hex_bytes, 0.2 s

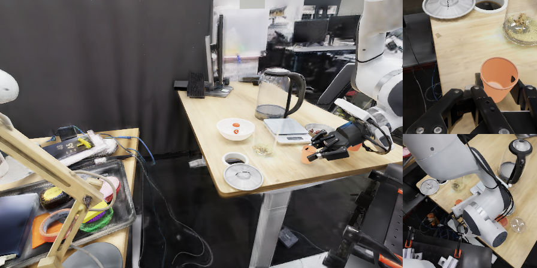R 355 375 538, -82 58 3, 4 0 100, 38. Camera 411, 0 48 88, 100 1 0

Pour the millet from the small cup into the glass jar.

7FE8047FD800800800FED
